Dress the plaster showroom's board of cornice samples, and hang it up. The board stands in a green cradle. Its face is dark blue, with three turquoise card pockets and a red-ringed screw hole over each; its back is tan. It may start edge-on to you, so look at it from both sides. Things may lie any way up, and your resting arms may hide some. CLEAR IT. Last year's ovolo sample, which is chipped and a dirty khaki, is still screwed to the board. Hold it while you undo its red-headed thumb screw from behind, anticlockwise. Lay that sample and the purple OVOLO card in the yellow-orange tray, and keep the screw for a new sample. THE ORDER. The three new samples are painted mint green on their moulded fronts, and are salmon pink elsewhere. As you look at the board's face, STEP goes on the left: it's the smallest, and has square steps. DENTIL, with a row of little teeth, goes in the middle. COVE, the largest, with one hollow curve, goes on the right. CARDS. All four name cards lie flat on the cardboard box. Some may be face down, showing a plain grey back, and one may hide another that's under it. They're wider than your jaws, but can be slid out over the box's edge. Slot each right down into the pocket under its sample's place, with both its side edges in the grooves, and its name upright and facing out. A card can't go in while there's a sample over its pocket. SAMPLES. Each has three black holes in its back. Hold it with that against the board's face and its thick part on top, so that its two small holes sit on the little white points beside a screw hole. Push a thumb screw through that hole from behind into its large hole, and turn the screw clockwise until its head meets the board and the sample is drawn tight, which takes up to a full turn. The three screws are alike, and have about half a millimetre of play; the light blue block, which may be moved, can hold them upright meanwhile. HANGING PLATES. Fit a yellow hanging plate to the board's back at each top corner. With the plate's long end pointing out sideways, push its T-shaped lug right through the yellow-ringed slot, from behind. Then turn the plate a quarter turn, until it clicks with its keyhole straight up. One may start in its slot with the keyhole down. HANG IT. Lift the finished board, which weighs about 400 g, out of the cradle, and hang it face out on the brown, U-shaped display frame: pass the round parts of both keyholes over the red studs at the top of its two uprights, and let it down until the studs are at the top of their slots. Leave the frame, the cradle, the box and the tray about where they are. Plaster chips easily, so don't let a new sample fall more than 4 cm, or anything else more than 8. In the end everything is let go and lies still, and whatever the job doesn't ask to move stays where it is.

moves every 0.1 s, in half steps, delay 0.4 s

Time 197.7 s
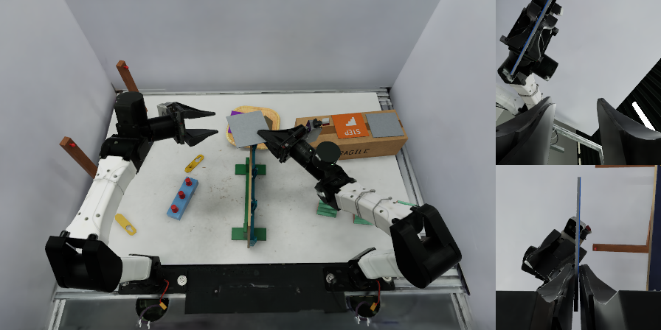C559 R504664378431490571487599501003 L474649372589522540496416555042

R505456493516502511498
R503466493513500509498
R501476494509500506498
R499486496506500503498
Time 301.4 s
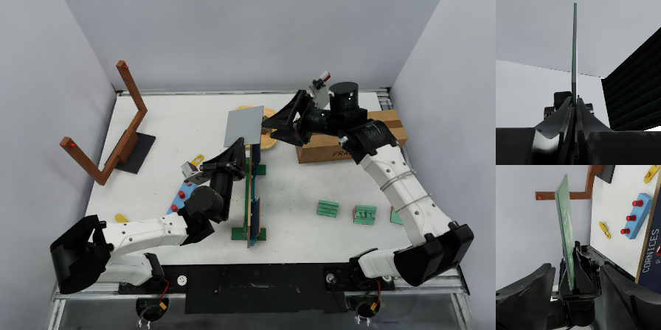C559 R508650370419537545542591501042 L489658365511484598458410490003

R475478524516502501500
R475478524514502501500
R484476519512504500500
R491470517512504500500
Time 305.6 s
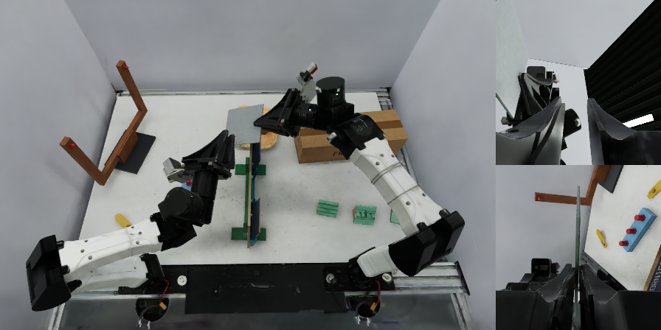C559 R501649373418534546543589512003 L479640359511478597454413485024

L497526506501502494500
R500494500 L493502505502500492500
R500492498 L493502505501500494500
R500492498 L493504507499498494500
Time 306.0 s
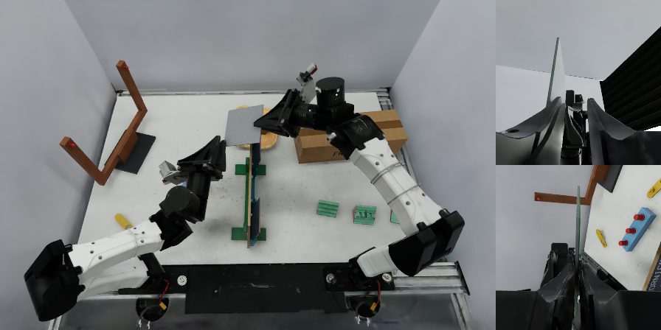C559 R502649373418534546544589511003 L476658364512484598460409490024

R498494498 L493504507
R498494498 L493504505
R500494498 L495504505
R500494498 L495502503
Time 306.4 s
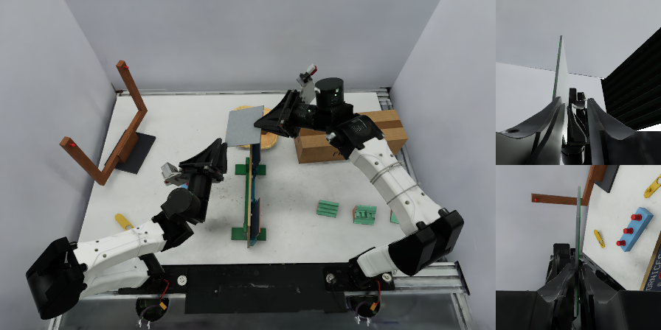C559 R502650374419535547544589510003 L476659364513484598460409490024

R500494498
R498494498
R500496498
R500496498
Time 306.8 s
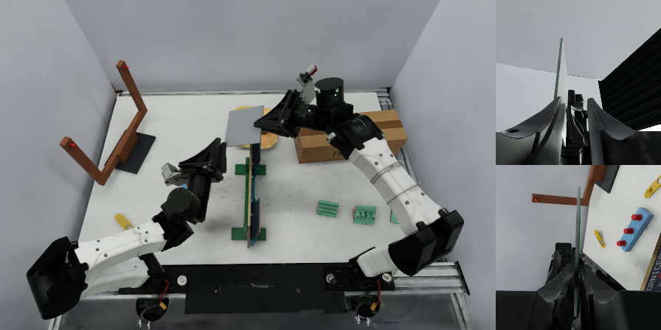C559 R502650374419535547544589510003 L476660365512484598458410490024

R500496498
R498496498
R498496498
R500496498
R500496498
R500496498
R498496498
R500496498
R500496498
R500496498
R498496498
R498496498
L478516496495510505500
R500496498 L454532493490520510500
L403516494495510505500
L373494494502500498500
L420494495
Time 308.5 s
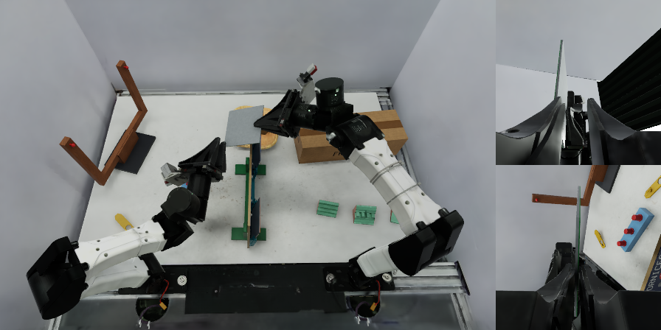C559 R502650374419535547544589510003 L475660365512484598457410490024

R504500503 L476510497498508502500
R504500503 L523522498493516505500
R504500503 L533528500491516504500
L525516497493512503500
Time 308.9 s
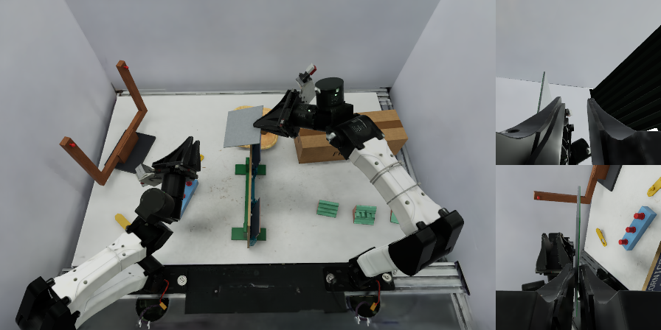C559 R501649373418534545543590511003 L455657365506480598457411485024

L519508496498510500500
R501502504 L515504495498508500500
R501502504 L507500497
hold
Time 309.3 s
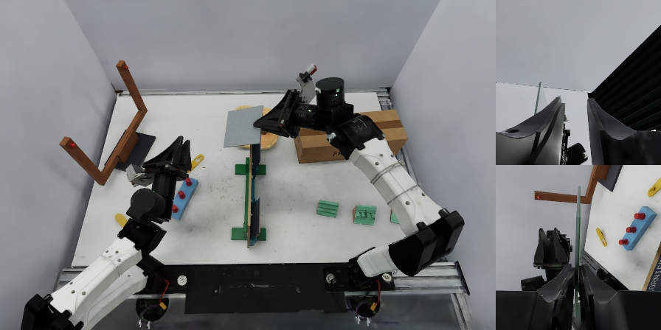C559 R501649373418534546543590511003 L452658365507482598457411486024

hold
hold
hold
hold
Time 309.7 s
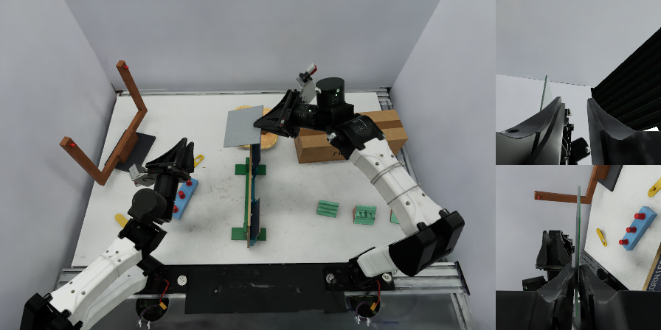C559 R501649373418534546543590511003 L455660365511483598457410489024

R501528472492486476498
R505556444487472453498
R492542437495460440498
R478534435502454435498
R515546444502470435498
R562562453500490435498
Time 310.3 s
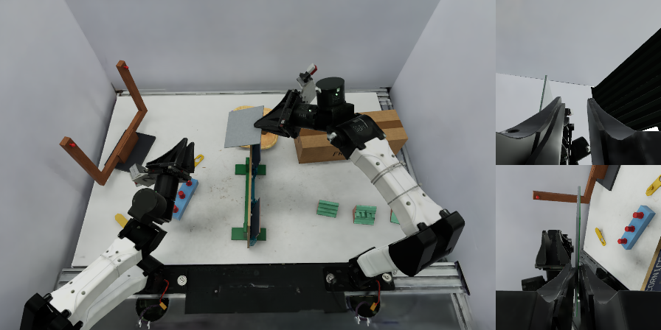C559 R502649372418537545546588511003 L455660365511483598457410490024

R622590458494514434498
R654596462492530437498
R673592458493540442498
R682598454491548443498
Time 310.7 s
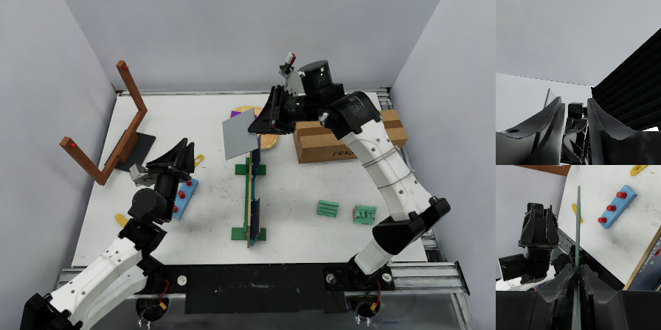C559 R499647366423553534562575524003 L455660365511483598457410490024

R632606472482542446498
R585618492474536446498
R505628529467524451498
R445640551460514454498
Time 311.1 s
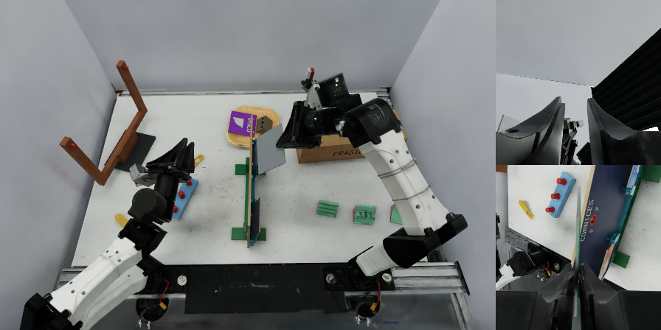C559 R519656361445571544582556512003 L455660365511483598457410490024

R398642554463506458498
R380626554472502464498
R403598528483502474498
R429576509490502480498
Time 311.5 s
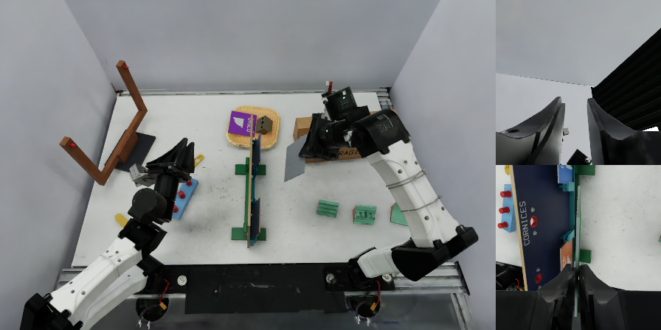C559 R529668361469583546592538495003 L455660365511483598457410490024

R470548496494504487498
R491524496498504489498
R500512500499504494498
R504512499497502493498
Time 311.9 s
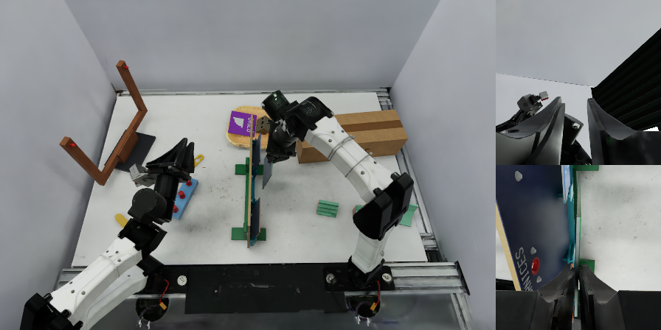C559 R510688369482593532597521493003 L455660365511483598457410490024

R502512498497502493498
R503512496497502493498
R503514496497502493498
R503514494495500493498
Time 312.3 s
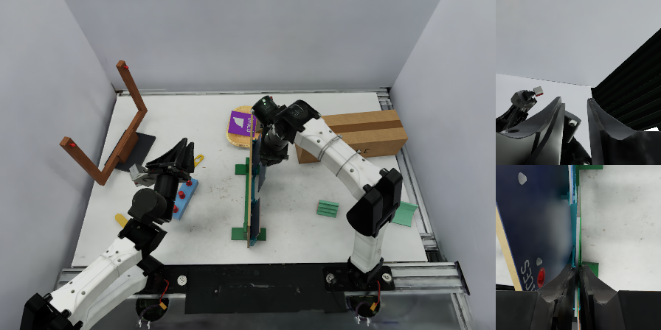C559 R508691369484594531598519491003 L455660365511483598457410490024

R503510493497498495498
R503506493
R505502493
R505500495
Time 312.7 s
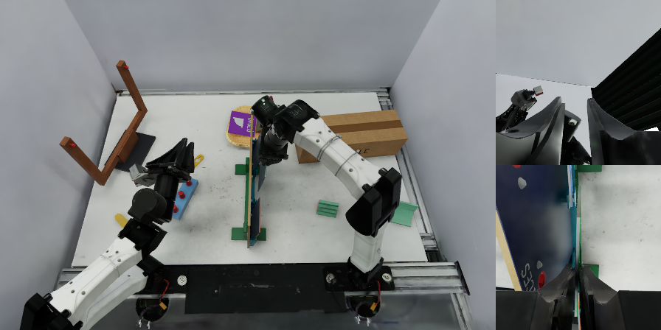C559 R507691369486594532598518490003 L455660365511483598457410490024

R505500495
R505500495
R503500496
R503500496
R503500496
R503500496
R503500496
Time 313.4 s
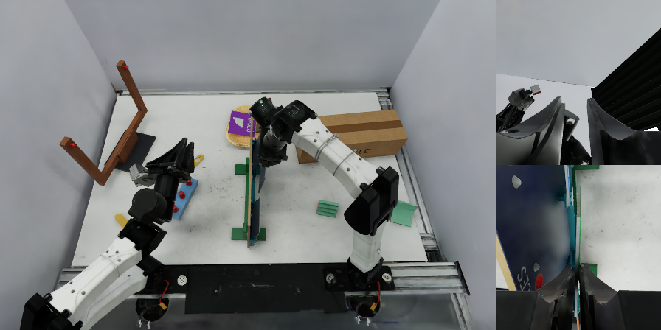C559 R508692369487594531598517490003 L455660365511483598457410490024

hold
hold
R500496498
R500496500
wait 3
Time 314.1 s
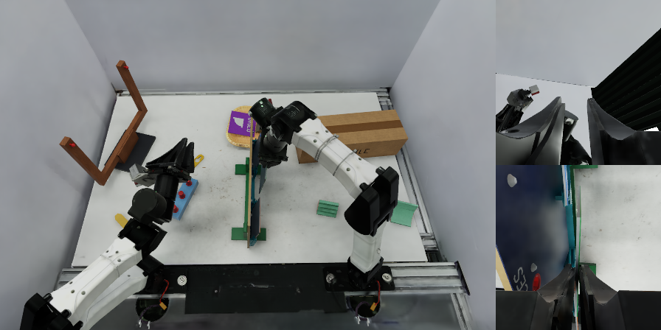C559 R508693368487594530598516490003 L455660365511483598457410490024

hold
R497502495
R496502491500496502498
R494502487
R490500486499494504498
R484496489501494504498
R480496490501492504498
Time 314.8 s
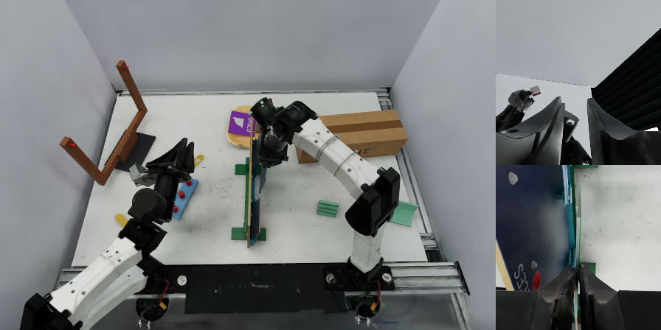C559 R508693368487594530598516491003 L455660365511483598457410490024

R478496490501492504498
R480496490501492504498
R480496490501494504498
R480496490501494506498
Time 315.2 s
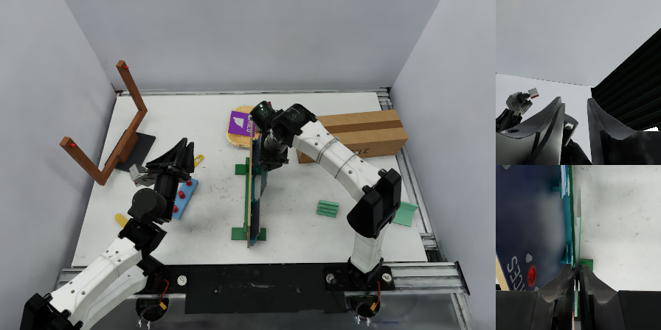C559 R508693366488595530599515493003 L455659365511483598457410490024

R483496493501496506498
R486496497
R488496500
R489496502
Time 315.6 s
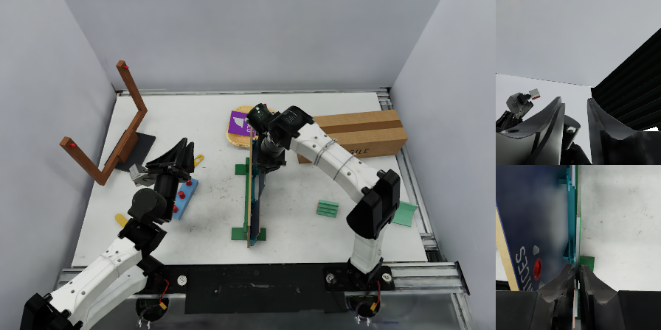C559 R506693364487595529599515497003 L455659365511483598457410490024

R490496500
R490498500
R490498500
R492498498
R494498499
hold
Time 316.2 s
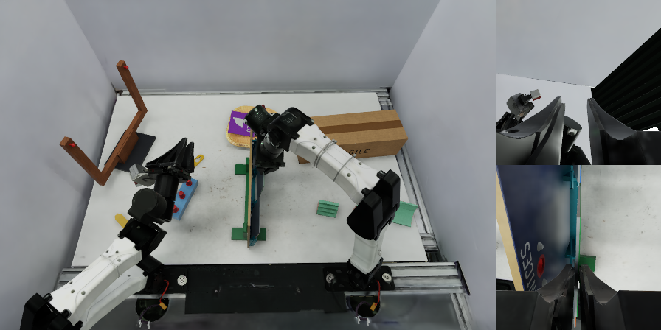C559 R505693363486594530599516498003 L455659365511483598457410489024

hold
hold
hold
hold
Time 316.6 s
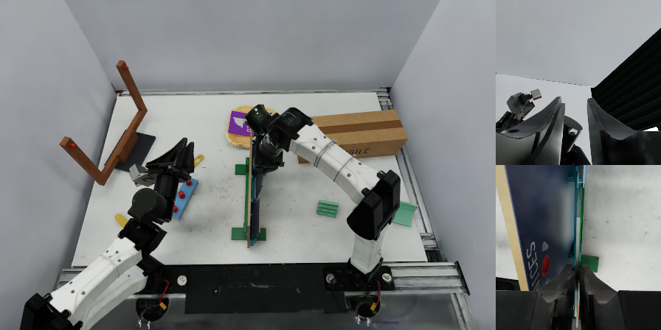C559 R504693363484594530598517498003 L455659365511483598457410489024

hold
R498504500498500498498
R496508499
R494512499496498497498
R494518499497498495498
R496518501
R496518501
R496516501
R496516501
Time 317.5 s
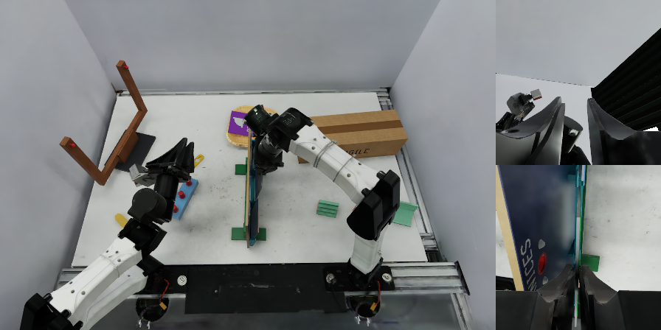C559 R504693363484594529598517499003 L455659365511483598457410489024

R496516501
R496516501
R496514501
R498512502
R498512502
R498508502
R498502502498502498498
R500498502
R500494502500502498498
R501494504
R500496508
R500496508
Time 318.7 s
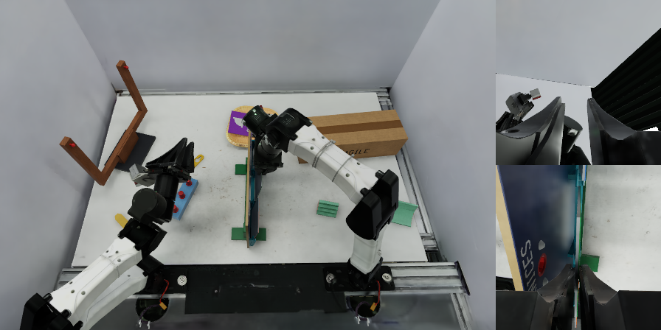C559 R504693363484594529599517499003 L455659365511483598457410489024

R500494508
R501494506
R501494506
R501494506
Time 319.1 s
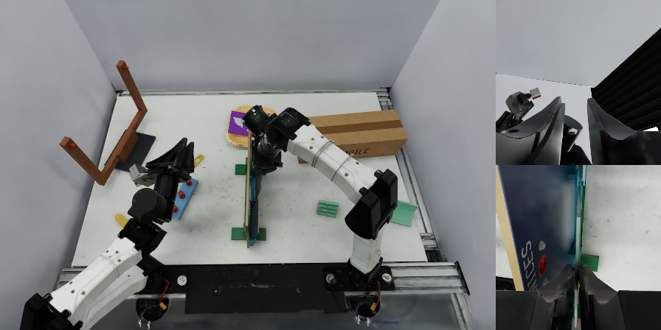C559 R503693363485595529599516499003 L455659365511483598457410489024

R501494506
R501494506
R501494506
R501494506
R501496504
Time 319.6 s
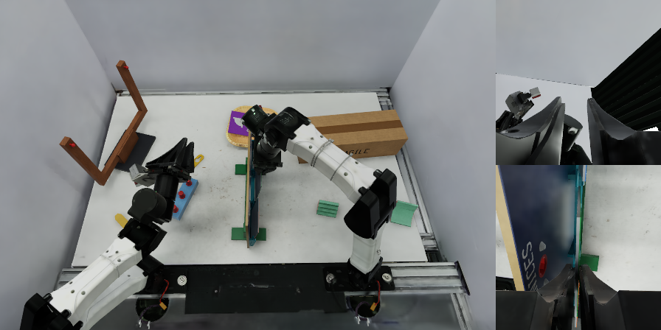C559 R503693363485595528599516499003 L455659365511483598457410489024

R501496504
R501496504
R501496504
R501496504
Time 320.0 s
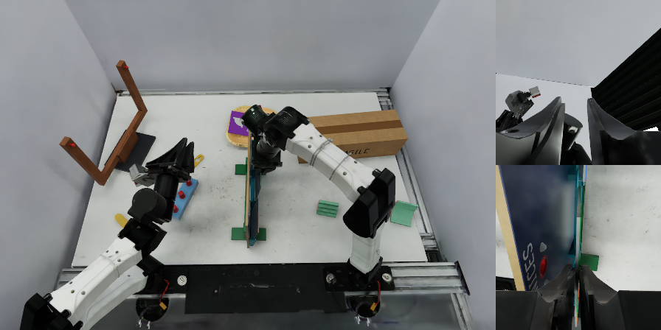C559 R503693363485595528599515499003 L455659365511483598457410489024

R501496504
R501496504
R501496504
R502496502
R502496502
R502496500
R502496500
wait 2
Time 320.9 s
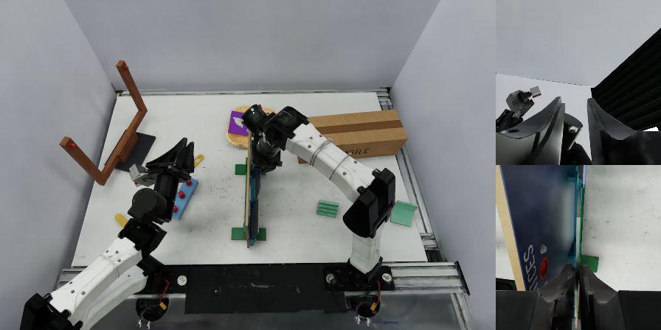C559 R503693364486595529599515499003 L455659365511483598457410489024

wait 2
R500500500
R498504500
R498506500
R498510500
R498514500
R498518500500500500498
R498516500
R498516498
R498514498
R498514498
R498514498
R499514496
R498512498
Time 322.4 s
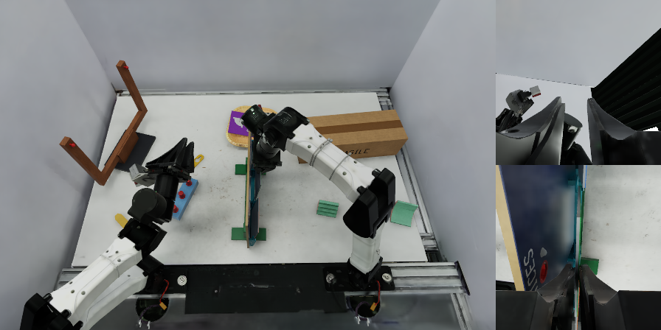C559 R503694364486594530599515499003 L455659365511483598457410489024

R498510498
R498506498
R500504498
R500504498
hold
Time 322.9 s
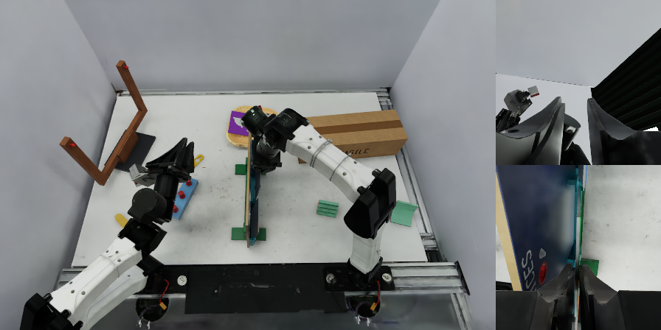C559 R503695364486594530599516499003 L455659365511483598457410489024

R500502498
R500502498
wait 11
R496510501500500500498
R491518502502500500498
R489526504
R489532504
R487530504
R487528504
